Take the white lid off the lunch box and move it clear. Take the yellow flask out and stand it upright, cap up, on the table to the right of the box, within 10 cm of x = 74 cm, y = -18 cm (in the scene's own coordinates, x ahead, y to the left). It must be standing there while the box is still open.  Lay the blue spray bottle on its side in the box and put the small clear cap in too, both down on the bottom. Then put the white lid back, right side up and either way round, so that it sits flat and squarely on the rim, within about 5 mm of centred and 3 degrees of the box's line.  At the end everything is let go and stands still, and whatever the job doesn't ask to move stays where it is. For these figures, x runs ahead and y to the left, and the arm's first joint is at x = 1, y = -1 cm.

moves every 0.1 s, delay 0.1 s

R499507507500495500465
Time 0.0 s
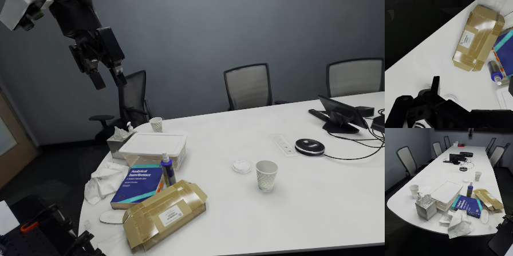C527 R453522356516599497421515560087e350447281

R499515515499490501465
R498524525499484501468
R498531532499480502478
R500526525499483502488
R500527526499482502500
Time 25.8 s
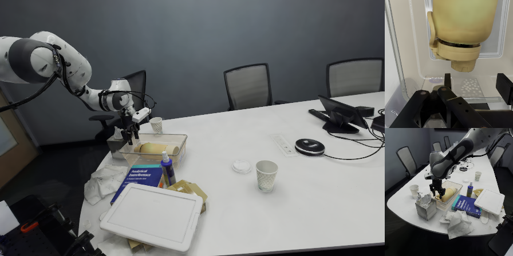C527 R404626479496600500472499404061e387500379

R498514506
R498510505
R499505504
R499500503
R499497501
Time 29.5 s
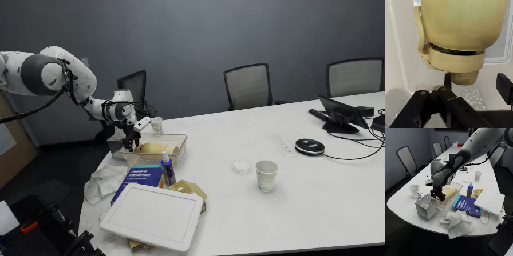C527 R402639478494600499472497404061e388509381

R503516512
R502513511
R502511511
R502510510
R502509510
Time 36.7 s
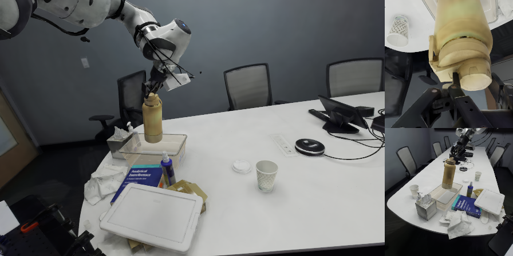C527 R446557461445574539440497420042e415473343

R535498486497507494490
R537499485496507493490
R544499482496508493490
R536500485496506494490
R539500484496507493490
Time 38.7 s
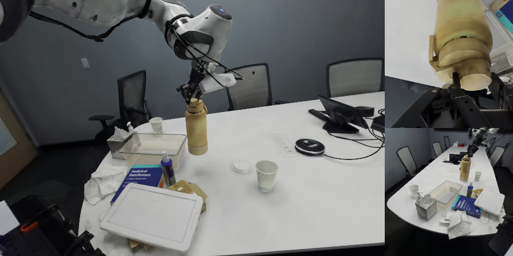C527 R494563438470584545415498447042e422477337

R523549496497502495490
R516551499498501495490
R512537501498499495490
R510533501498498495490
R509529501499497495490
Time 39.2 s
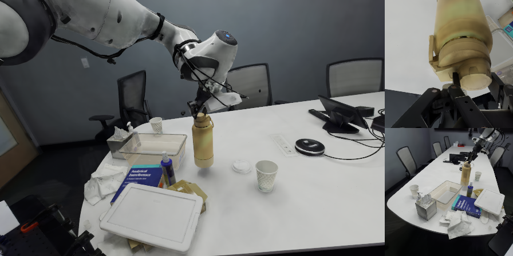C527 R499579436472585545412497452042e426484338

R509527502499496494490
R509524502499496494490
R508522502499496494490
R508519503499496494490
R508516503499496494490
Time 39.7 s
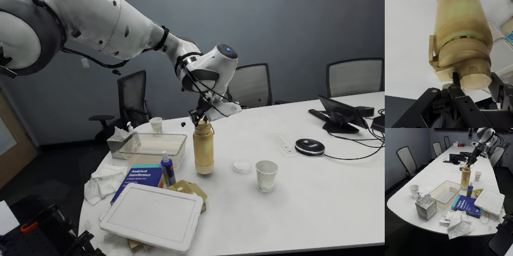C527 R499587436472585544412497452042e428488339

R508514503499496495490
R508513503499497495490
R508514503499497494490
R508514503499496494490
R507513503499496494490
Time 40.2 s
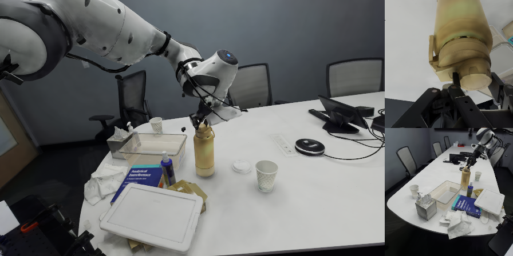C527 R499591436472585545412497452042e429490340

R507510502499496495490
R507509502499496495490
R507509502499496495490
R506509501499496495490
R506509501499496495532
R506509501499496495532
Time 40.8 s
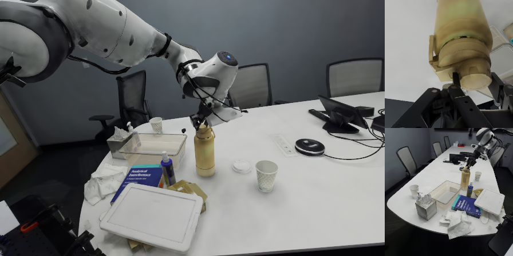C527 R499591436473585545412497452042e429490340

R506508501499497495532
R504509500498498496524
R502508498498499498515
R502506497499499499506
R501504497
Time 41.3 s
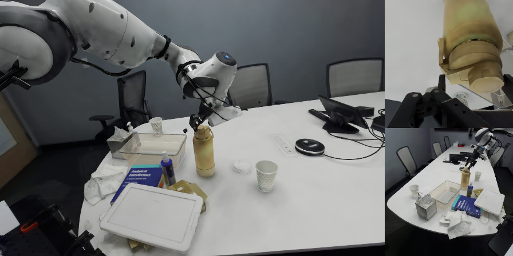C527 R501593437475587543414500449074e429491341

R500501498
hold
hold
hold
hold
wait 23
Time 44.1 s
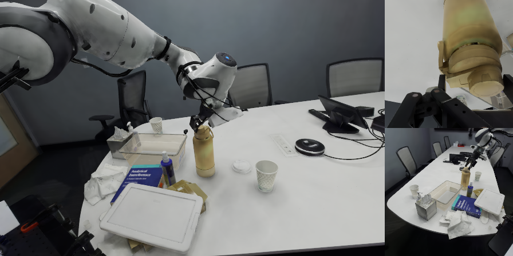C527 R501594436475587543414501449074e429491341

hold
R503491495
R506482491
R511465482
R515451474
R506458465502499502513
R495470458504498504513
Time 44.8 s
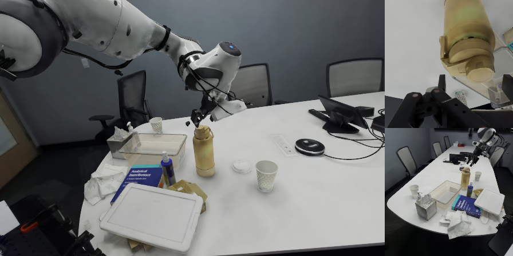C527 R504584432475586543414500449076e428487338

R489486463505497504510
R479506468507496505500
R472519474508495505500
R468527476509494505500
R468530477509494504500
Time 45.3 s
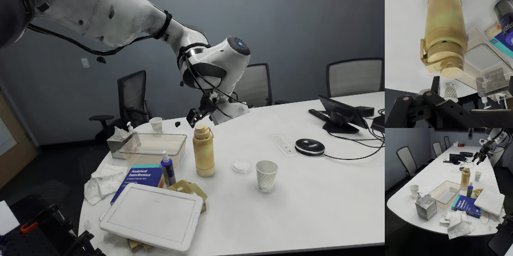C527 R498581420467581548416497446087e427479330

R470530477510495503500
R472528477510495503500
R473527477510495503500
R473527477510496502500
R474527478510496502500
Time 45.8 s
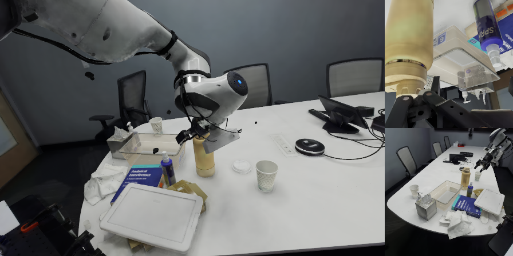C527 R485592411456573553420495441087e428478323

R474529480510496502500
R476530483509496502500
R479530486509496502500
R487524493508498501500
R492523500506499500500
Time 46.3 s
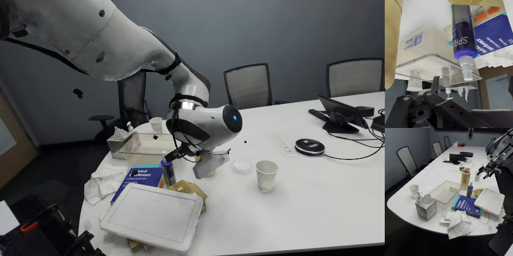C527 R473602402449565557423496436087e430479319

R497522505505499499500
R499522508504499498500
R501521509504500497500
R502520509504500497500
R504516507503500497500
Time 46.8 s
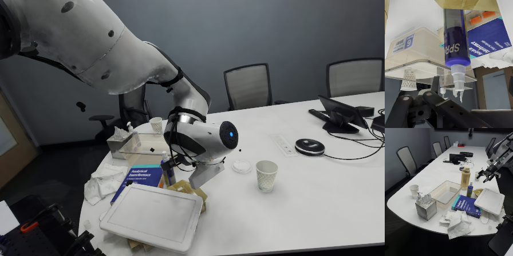C527 R468608402447562558424496435087e432482318

R506515507503500497500
R507514508503500497500
R507515509503501497500
R507516510503501497500
R507515510502501497500
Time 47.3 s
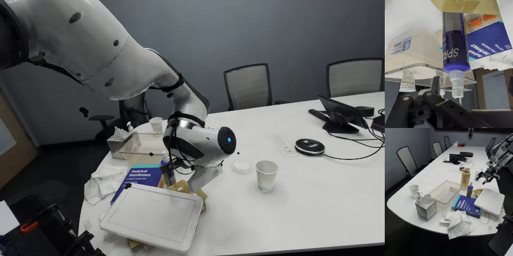C527 R467611402447561558424496435087e433484318

R508513509502500497500
R509510508502500497500
R510508508502500496500
R510508507502500496500
R510508507502500496500
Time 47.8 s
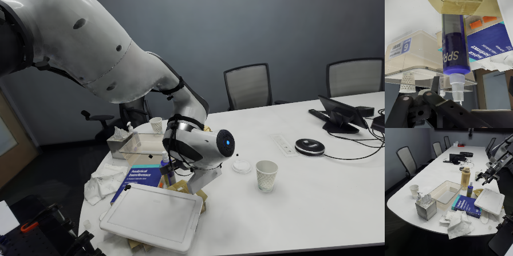C527 R467613403447561559424496435087e434485318

R508507507502500497500
R506506505
R504504504
R502502502
hold
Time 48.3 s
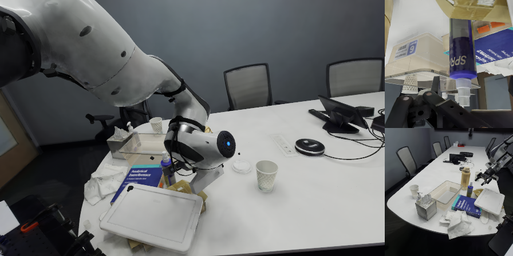C527 R469615404449562560424500435087e435487319

hold
R500498499
R499498499
R499498499
R499498499
R499498499
R499499499
R499498499
R499499499
R499499499
R499499499
R499499499
R499499499
R499499499
R499499499
R493504506
R487510513
R479519521
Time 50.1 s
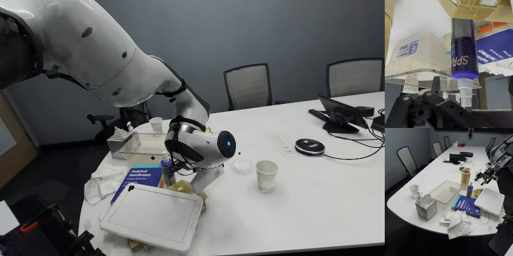C527 R469615405449562560424500435087e435488319

R476526526
R477529527
R481529523
R486526519
R491522515
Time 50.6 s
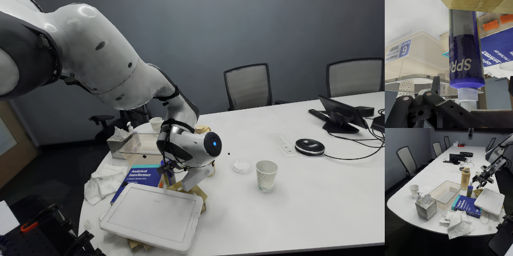C527 R460621414448562559424499435087e435490324

R495518513
R497515512
R500512510
R501511510
R501512510
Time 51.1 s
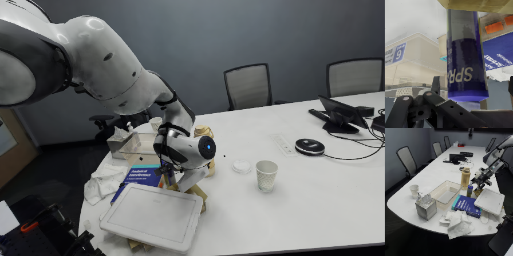C527 R456625417448562559424499435087e436493326

R500513511
R499514511
R500513511
R502511510
R504509508
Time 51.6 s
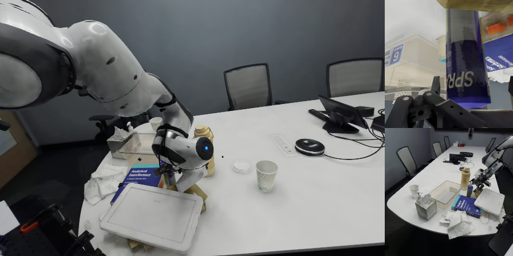C527 R455627418448563558424499435087e436494327

R505508507
R505507506
R505507506502501500460
R504507506501501501460
R502505504501500501460
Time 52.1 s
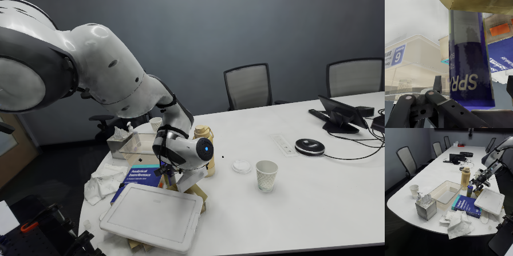C527 R455628420449562559424499435078e436496327

R501503503501500501460
R500501501500500500460
R500498500500500500460
R500498499500499500460
R500498499500499500460
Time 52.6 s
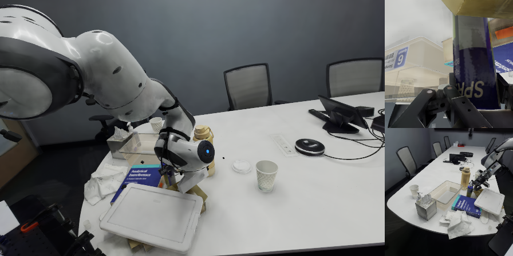C527 R456630421449561560424499435051e437498328

R500498499500499500460
R499498499
R499498499
R499498499
R499498499
R499498499
R499498499
R499498499
R499498499
R499498499
R499498499
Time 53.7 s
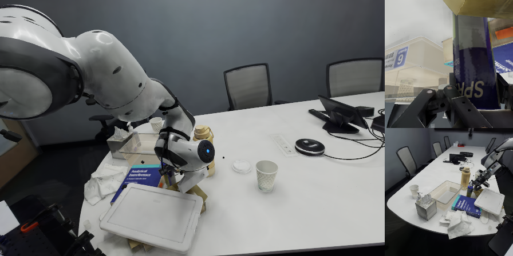C527 R456630421449562560424500435050e437498328

R500499499
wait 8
R500488499
R500476499
R499454500499500499490
R497437501498500498490
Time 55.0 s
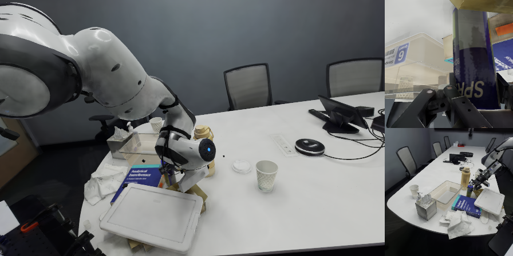C527 R457627421448561560425500434050e436495327

R492426506494499493490
R488422509491497488490
R483437514488495483490
R481454517485494479490
R482475520485494476490
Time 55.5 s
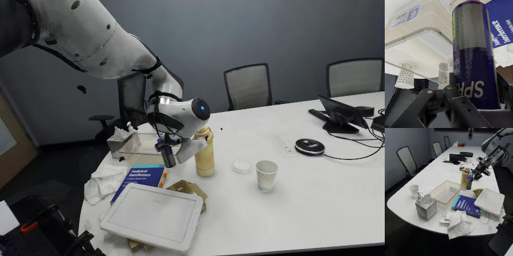C527 R457602426452569554428504431050e426478328

R485489520485495475490
R489497520485495475490
R493500520486495475490
R495499521487495475490
R496497523488495475490
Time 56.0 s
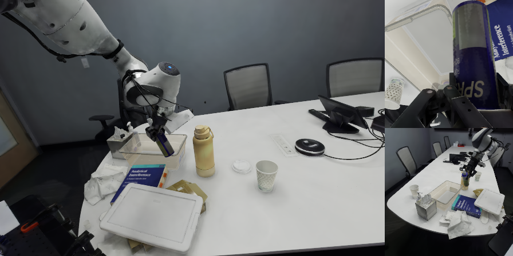C527 R450597435470589533438508422050e412468339

R496495525488495475490
R496493528489495475490
R497492531490495475490
R497492533490494475490
R497493534490494476490
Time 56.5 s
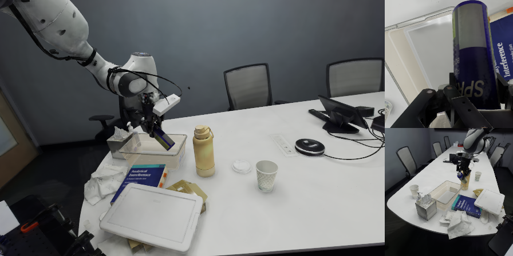C527 R447596443496599513449509415050e400467349

R497494535490493476490
R496498536490493477490
R496502537489493477490
R496507538489493477490
R496511540489492477490
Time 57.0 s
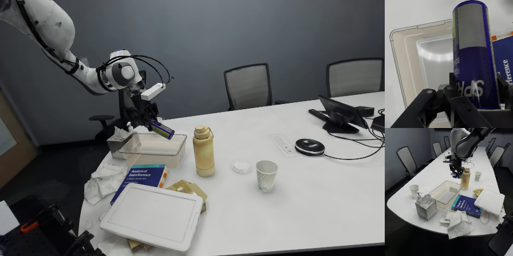C527 R445593451524597498460508409050e388470360

R495519541489492476490
R495526542489492476490
R495537539491493479490
R496546536492493482490
R498550532494494485490
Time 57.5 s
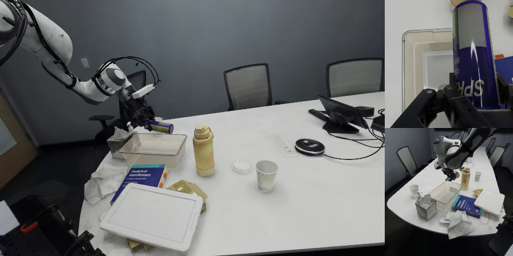C527 R442599460549586485469501405050e379481372

R500553526496495489490
R501554522498496493490
R501554519500497495490
R500541517501498496490
R499541516502498497490
